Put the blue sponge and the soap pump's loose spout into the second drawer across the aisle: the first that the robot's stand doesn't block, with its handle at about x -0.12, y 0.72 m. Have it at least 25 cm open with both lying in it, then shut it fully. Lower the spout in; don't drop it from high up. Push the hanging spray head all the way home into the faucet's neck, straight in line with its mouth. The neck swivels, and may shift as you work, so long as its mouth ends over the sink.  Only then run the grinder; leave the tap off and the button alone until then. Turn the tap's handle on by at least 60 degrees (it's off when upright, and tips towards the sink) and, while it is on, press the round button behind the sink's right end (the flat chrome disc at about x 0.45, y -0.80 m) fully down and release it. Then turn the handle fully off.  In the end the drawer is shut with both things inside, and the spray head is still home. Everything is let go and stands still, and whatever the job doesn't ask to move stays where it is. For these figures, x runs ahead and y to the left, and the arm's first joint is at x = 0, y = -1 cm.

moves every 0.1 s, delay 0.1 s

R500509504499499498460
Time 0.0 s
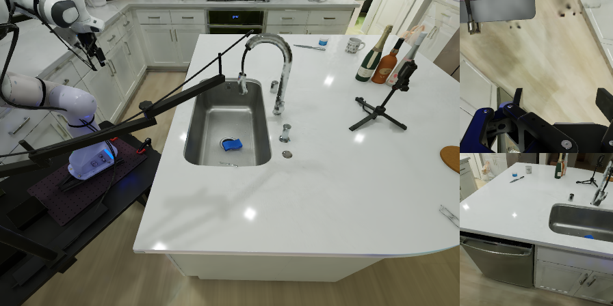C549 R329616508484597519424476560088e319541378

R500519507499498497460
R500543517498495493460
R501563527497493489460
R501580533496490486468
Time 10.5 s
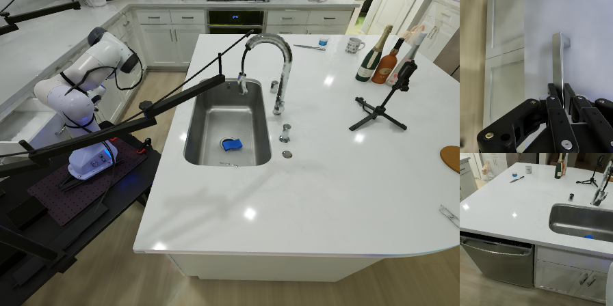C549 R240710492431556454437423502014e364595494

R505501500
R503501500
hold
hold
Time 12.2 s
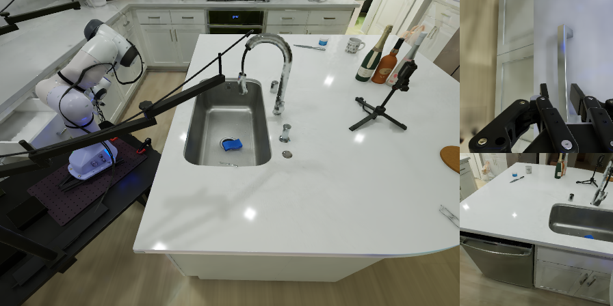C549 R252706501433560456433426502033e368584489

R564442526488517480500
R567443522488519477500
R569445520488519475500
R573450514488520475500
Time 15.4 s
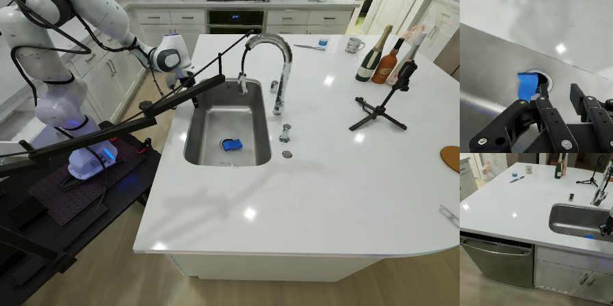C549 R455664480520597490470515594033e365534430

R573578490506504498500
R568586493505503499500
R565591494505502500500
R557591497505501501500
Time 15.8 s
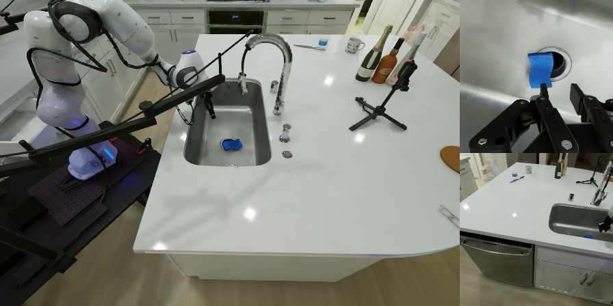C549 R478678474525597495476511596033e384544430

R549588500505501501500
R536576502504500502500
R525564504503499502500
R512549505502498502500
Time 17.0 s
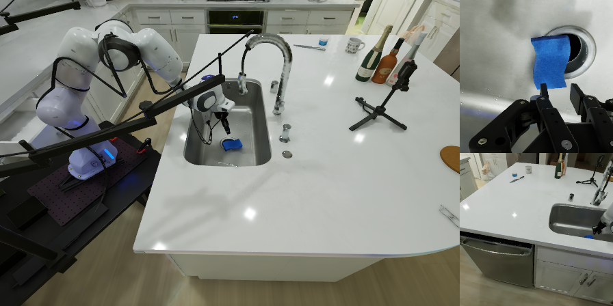C549 R495703472525597499477507597033e404564432

R499504502
R500498501
R500496500
R499496499
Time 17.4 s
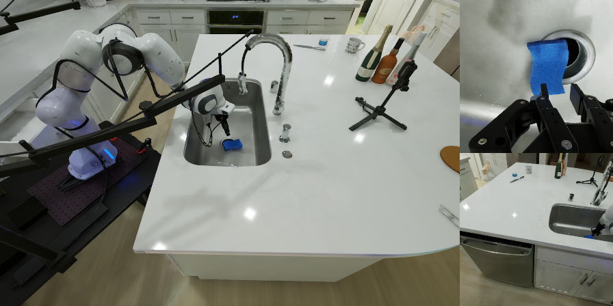C549 R495706473524597500477506597033e406567431

R498497499
R497498498
R497498498
R497498498
R497498498
R497498498
R497498498
R497499498
R497499498
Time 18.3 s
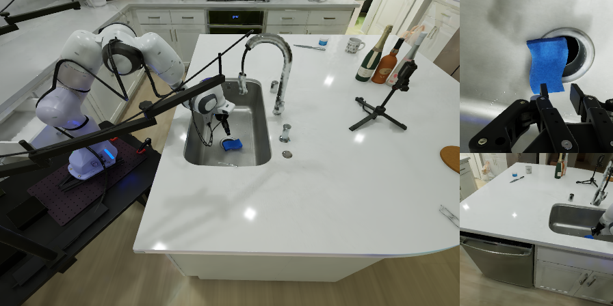C549 R496705473524597500477506597033e406567431

R497500498
R498500498
hold
hold
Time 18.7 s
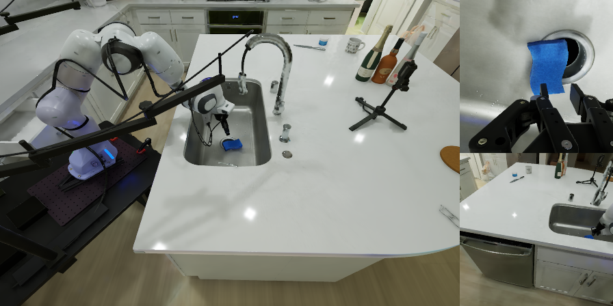C549 R495705473524597499477506597033e405566431

hold
hold
R503507500500500501540
R506515500500500503540
R513533500500499507540
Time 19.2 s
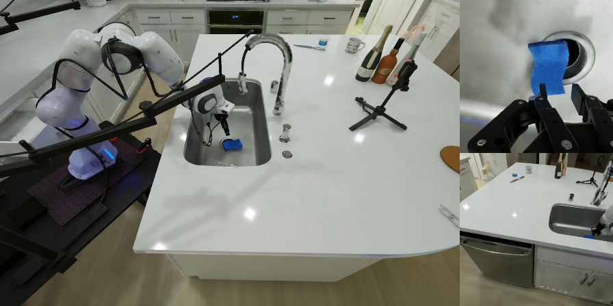C549 R494705472523597499477507597040e406567431

R521550502501498510540
R526563505503498510535
R529570508504498509526
R526566509504499506518
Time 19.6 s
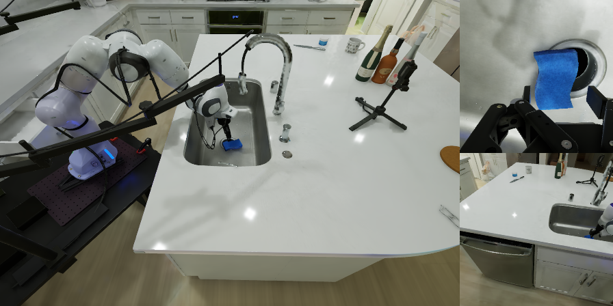C549 R496715470515599496475508596075e410574430

R523558510504500504509
R518543511504500502500
R515531510503500501500
R512519509503500501500
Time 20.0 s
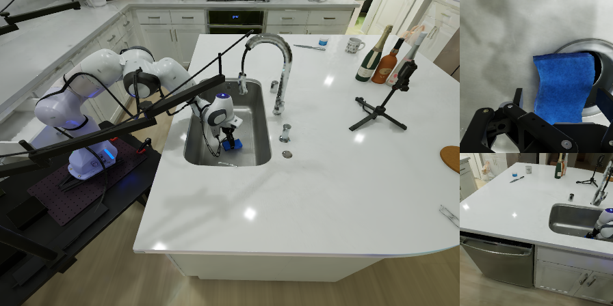C549 R500729470511599497474506596088e415588430

R510512508
R508508508
R507508508
R505508507
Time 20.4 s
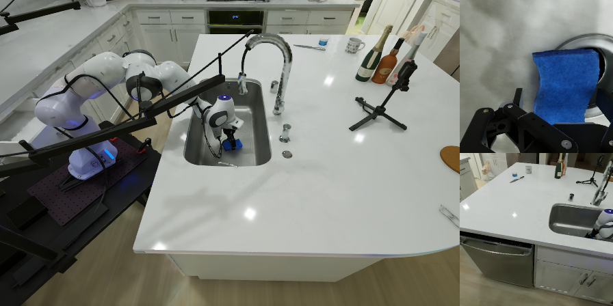C549 R501731471511599497473505596088e416591430

R504509506
R503507503
R502504501
hold
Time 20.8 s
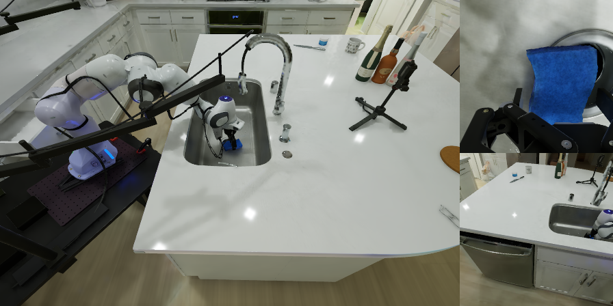C549 R502733472510599499473504596088e417594431

hold
R500498499
R499498500
R498498500
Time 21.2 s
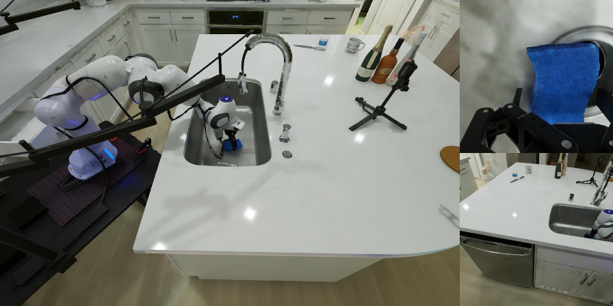C549 R503733473510599500474503596088e417595430

R498499500
R498499499
R498499499
R498499499
R498499499
R498499499
R498499499
R498499499
R498499499
R499498499
R499498499
R500498499
R500498499
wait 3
R500500499500501500460
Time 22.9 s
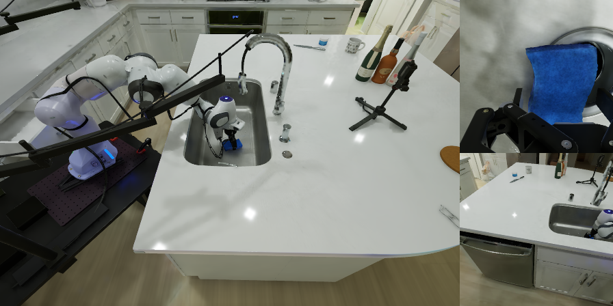C549 R502733473510599500473503596088e417594430

R500500499500501500460
R500500499500501500460
R500500499500500500460
R498491500500500500460
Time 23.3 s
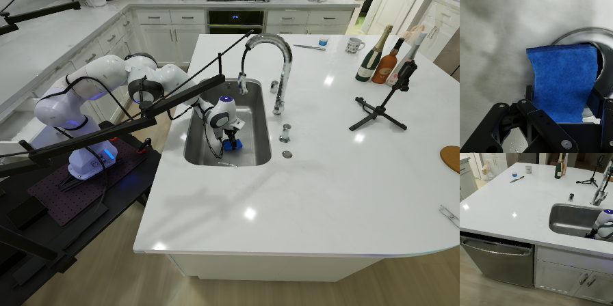C549 R502733472510599500473503596062e417594430

R495484500500500500460
R488463501500501500460
R482442502501502499460
R474424505501504499490
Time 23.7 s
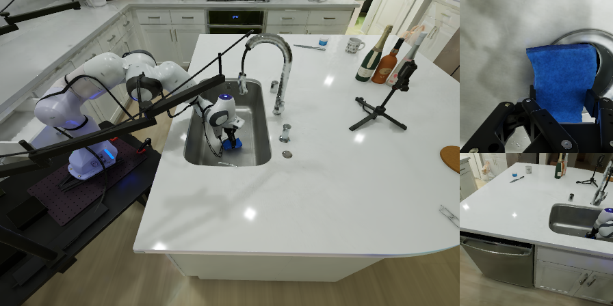C549 R502728472510599499473503596058e415589430

R466414507502505498490
R458410509502507497490
R451411509502508497490
R446413511503511496490
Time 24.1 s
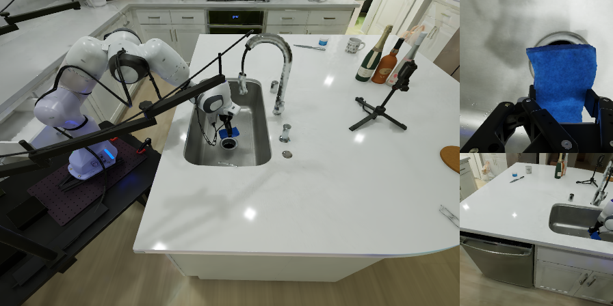C549 R495705475513599500478503597058e407569429

R443414512504512494490e430423503
R441416514504513493490e423428505
R440417517504513492490
R435423521503511491490
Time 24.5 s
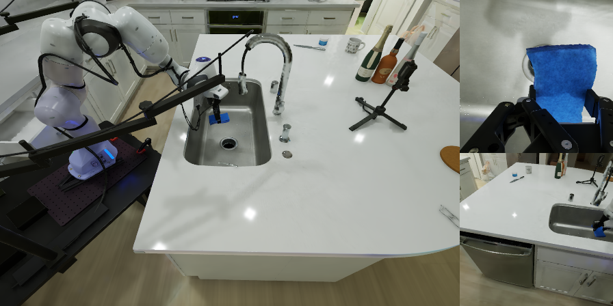C549 R481681479517599501489501599058e390549429

R431429525503509491490
R424443530503505491490
R419455534503503491490
R417472537502499492490
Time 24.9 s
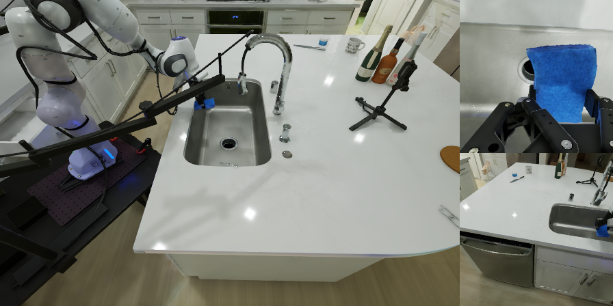C549 R460663486523597500497500600058e367535430

R416484540502496492490
R418497542502493493490
R421505543501490493490
R424509544501489493490
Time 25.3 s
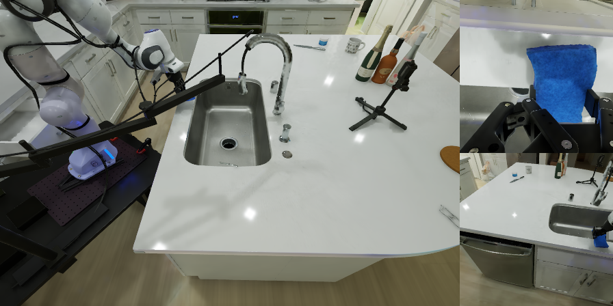C549 R433660496527596501493501600058e349530430

R425511546501488494490
R426512549501488494490
R426511551501487494490
R425511553502487494490
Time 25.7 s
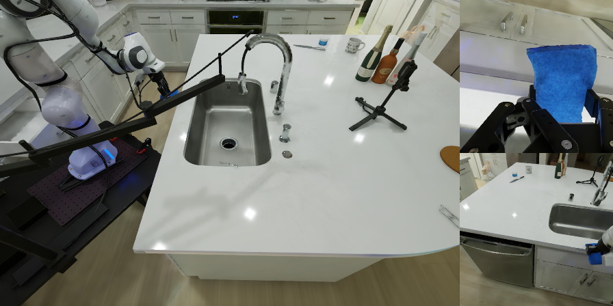C549 R409666506530595501483504598058e342529431

R424512555502487495490
R422514556502487497490
R420515556502487498490
R418514556502487500490
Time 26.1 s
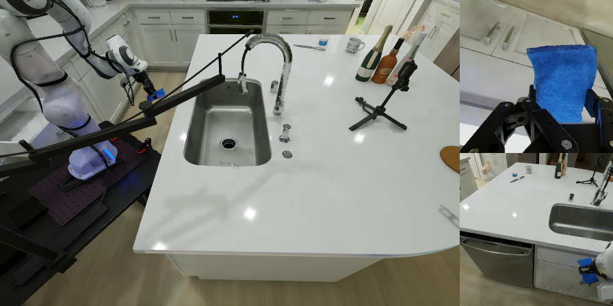C549 R385671516536593504471507595058e340530434

R415513557502486502490
R412511555502485504490
R409510553502484505490
R405508548502483507490e524515536
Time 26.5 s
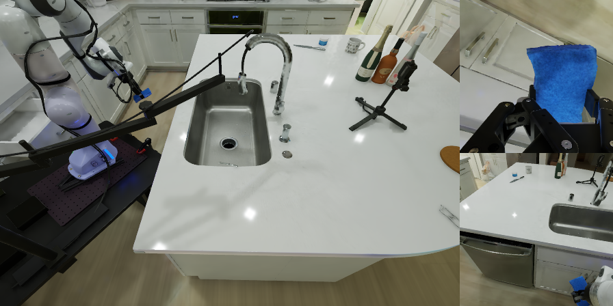C549 R360676525536593507457509590058e344532440

R403507543502482509490e519516536
R401504537502480510490
R401503532501479510490
R401501526501478512490
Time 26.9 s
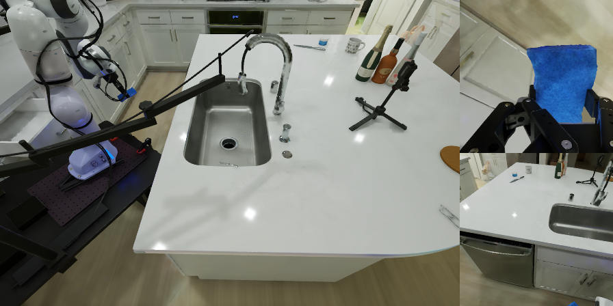C549 R333679531528595512441507580058e347534447

R398499522501476514490
R397496518501475516490
R395493514501473518490
R393491511501472520490e509518530
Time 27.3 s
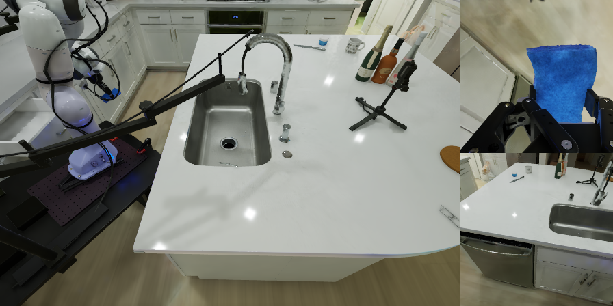C549 R306680530516598515425502566058e348537454

R392489508501472521490e509521533
R391488506501473522490
R389487504500473522490
R389487503499473522490
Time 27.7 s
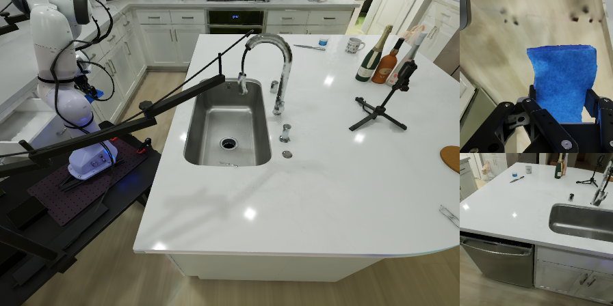C549 R279680527496599516410490543058e348541461

R388488502499473523490
R389491502498474523490e501547555
R390493502497474522490e496554557
R392497501496474521490
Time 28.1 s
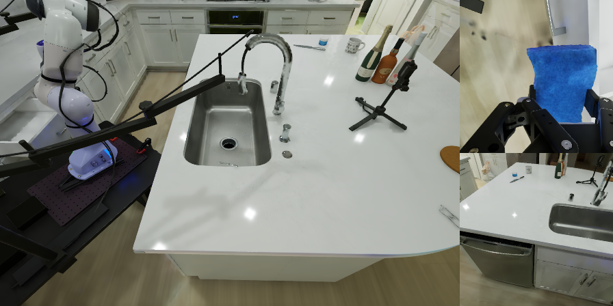C549 R251679521478597509404476518058e348549472

R393501501496475521490
R398508500495475519490
R402515499494476517490
R409524498495477513490
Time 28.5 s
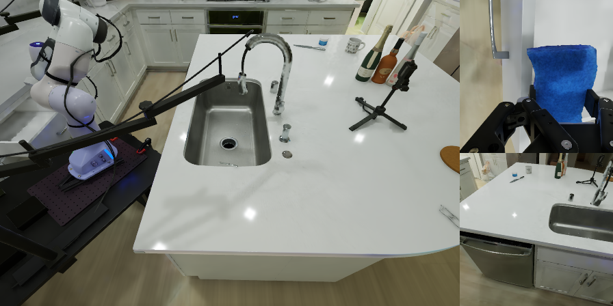C549 R224680515463593497408463493058e343563485

R414532498496478510490
R423541498498480505490
R431547498500482502490e438560516
R441552499502484498490e435551507
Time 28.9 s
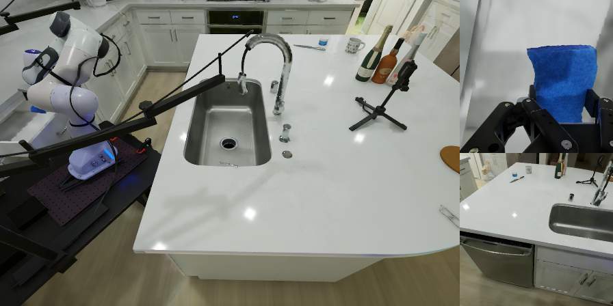C549 R204689508460590483414457473058e332581494

R448554500504485496490
R454554501506487494490
R457555501507488493490
R461551503507489494490
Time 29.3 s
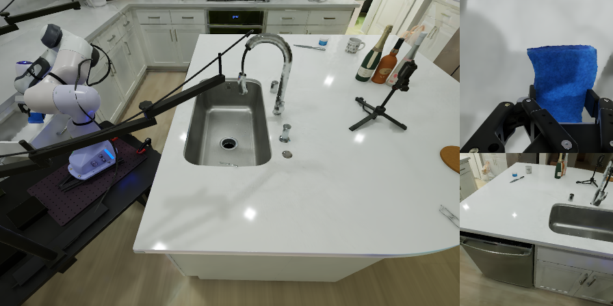C549 R192705501469593479418463457058e315592494

R464548505507490494490
R471538510506493496490
R477531513505495498490
R484520517504498499490
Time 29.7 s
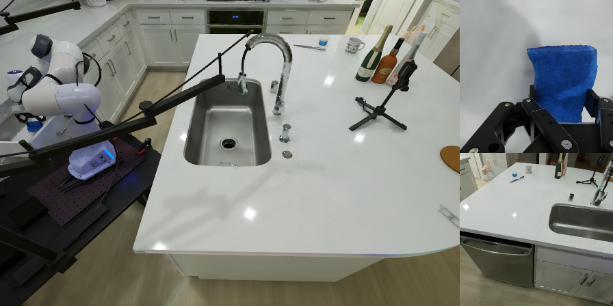C549 R184717496478596480421471447058e302600491

R489513519504499500490e487514495
R492508519503500501490
R493506517503501501490
R493505515
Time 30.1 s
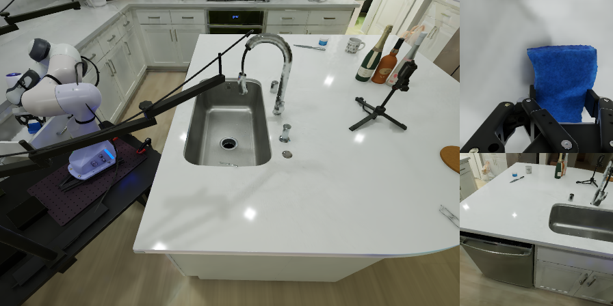C549 R183720497480596481422473444058e298603490

R493505514
R493505511
R494504508
R496503504
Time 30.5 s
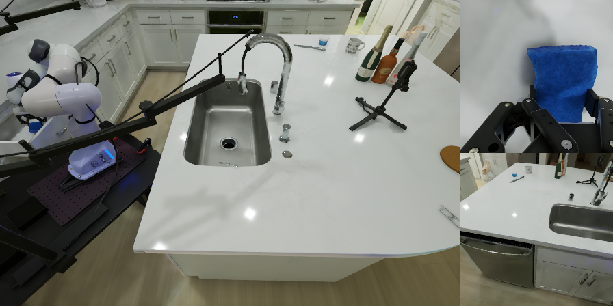C549 R182720500479596483421473445058e298604489

R498503502
R500502500
R501502500
hold
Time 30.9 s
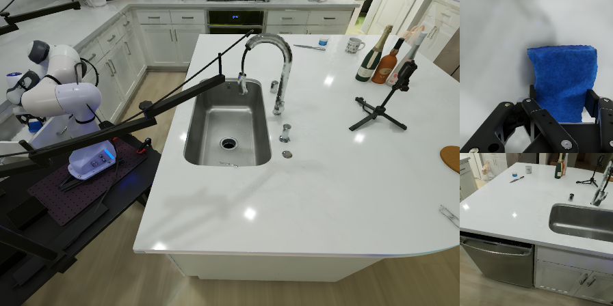C549 R180721501479596483421473445058e297605489

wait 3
R501501500500500500515
R501501500500500500514
R501500500500500500514
R500499500500500500509
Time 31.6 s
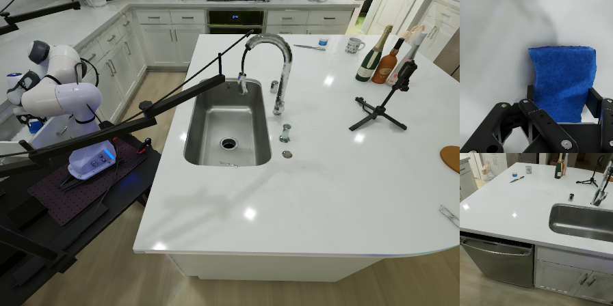C549 R181721501479596483421473445068e297605489

R502488502499500501500
R505480503498500502500
R514459508495501504500
R524438511492502506500
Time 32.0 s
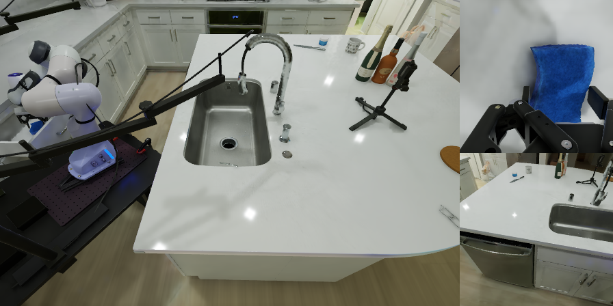C549 R181721502478596483421472445072e299604490

R540423514487505507500
R554416515483507506500
R568418513481509504500e581448513
R575423510480509502500e582449506
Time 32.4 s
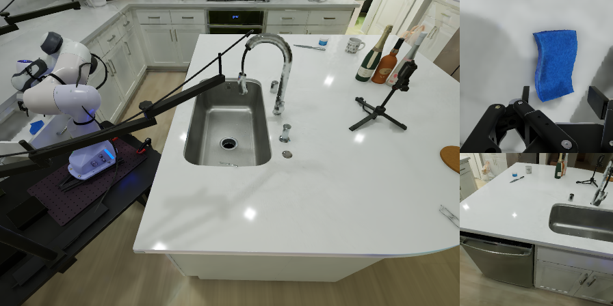C549 R188703511467591475420459456072e314598495

R583435503482510499500
R588445499484510496500
R594461493487511493500
R598472489489511490500
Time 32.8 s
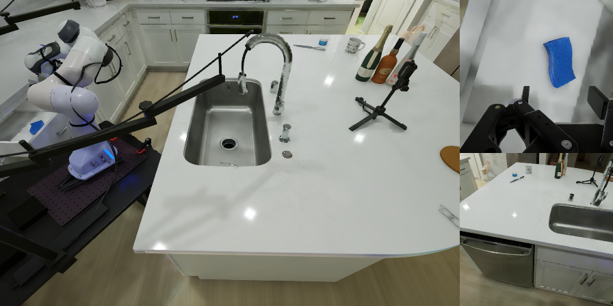C549 R210686519461585464417451474072e337588497

R600481486491512487500e558443469
R601484484492513485500e550440463
R601485483493513483500
R602484483494513481500
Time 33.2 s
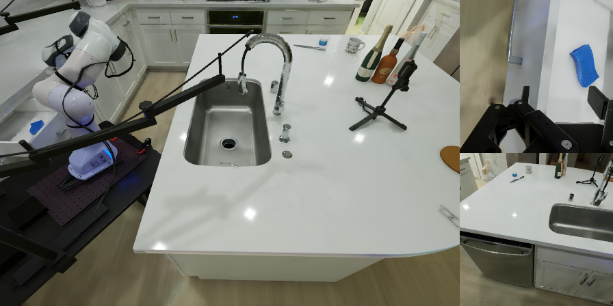C549 R237682521462584461411455489072e356579491

R602483483494514480500
R601483482494514480500
R601483481495514479500e512435443
R600483480495514479500e503435441
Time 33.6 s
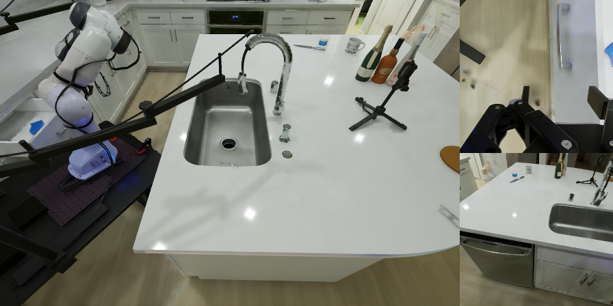C549 R266680522468587462406467504072e368567480

R600483480495514478500
R599483480496514477500
R599483480496514477500
R598484480495514477500
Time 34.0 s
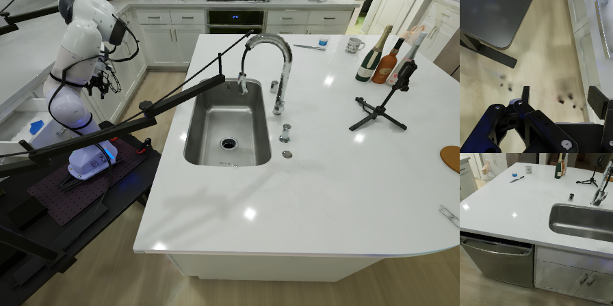C549 R294678521477590463403483519072e373555467

R597484479495514478500
R595484480495515478500e465459458
R593484479495515479500e462462463
R593484478494515478500
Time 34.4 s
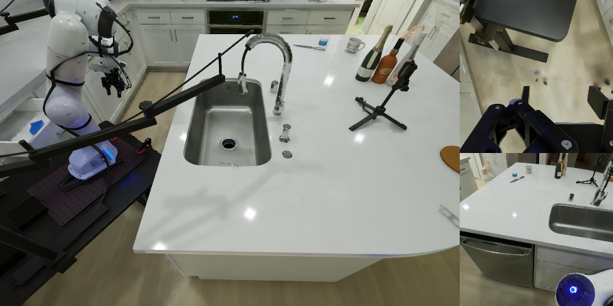C549 R323675521488592463406501533072e371546456

R593483476495515479500
R592483474495515480500
R591483470496516480500
R591484466496516480500
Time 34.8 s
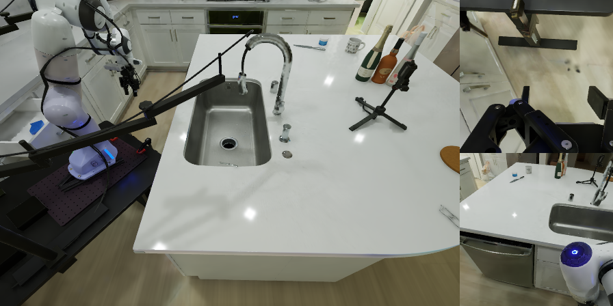C549 R351673518498592462414518547072e366540448

R589485460497516481500
R587485456497516481500e467483479
R584485451498516481500
R581485449499516481500
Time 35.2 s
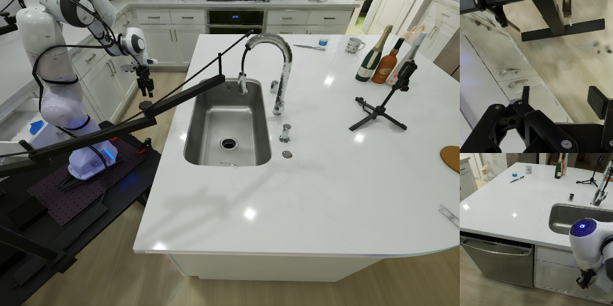C549 R380670510505591460426531560072e362536443

R576485446501516482500
R573486443502516483500
R570487438503516483500
R568487434504516484500
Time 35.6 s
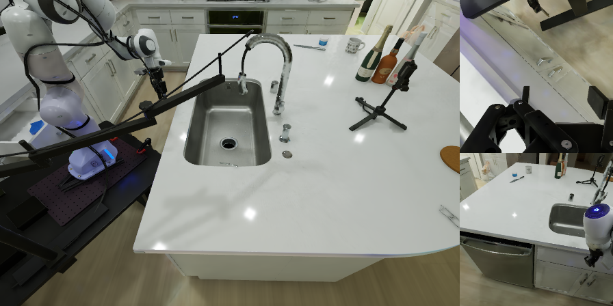C549 R405667498513591460442539572072e358533438

R563488430504516484500
R560488427505516485500
R556489424505516486500
R552489423506516486500
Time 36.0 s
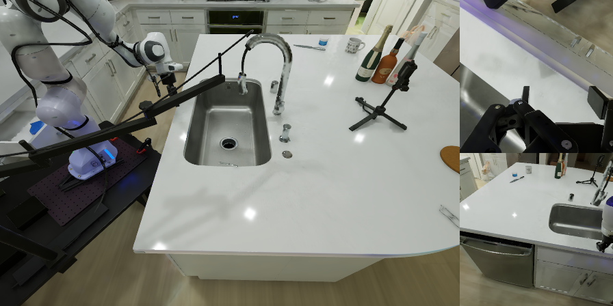C549 R427664480519591463460541582072e354531433

R550490422506516487500
R548490422506516487500
R547491423506516488500
R547491424507516488500
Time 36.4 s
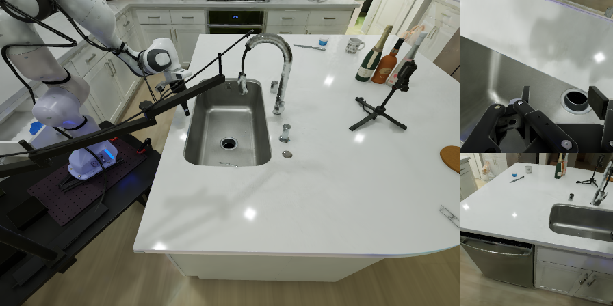C549 R446662458524591467478538590072e352530428

R546493425507516488500
R546494427508516489500
R547497428508515490500
R550499430509514490500
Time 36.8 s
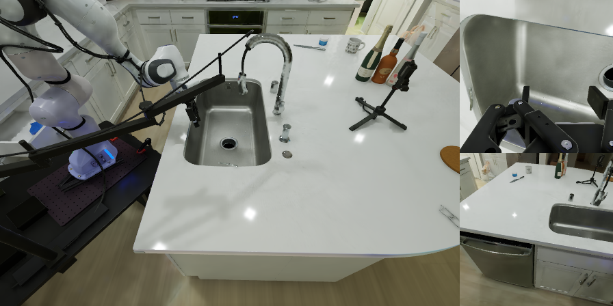C549 R463658434531590470497532595072e355530423

R553502431509513490500
R555504431510513491500
R556507431510512491500
R557508430511511491500
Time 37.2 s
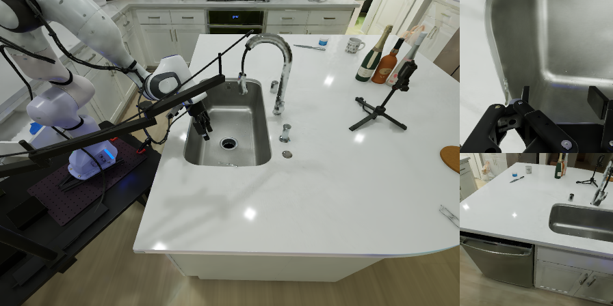C549 R478657412537589474512523597072e362532417

R552509437510508492500
R547510443509507494500e539520477
R536509459508505496500e531517484
R528507474506503497500
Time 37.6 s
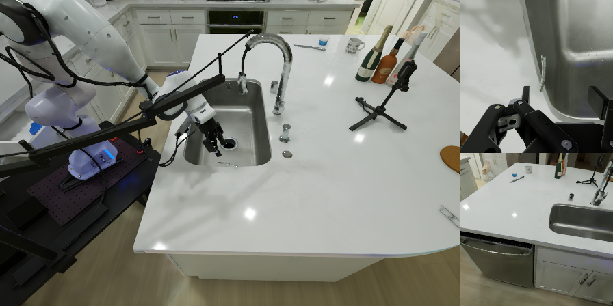C549 R492658391543588478524512596072e372537409

R518505490503501499500
R510504499
R505503503
R502502504
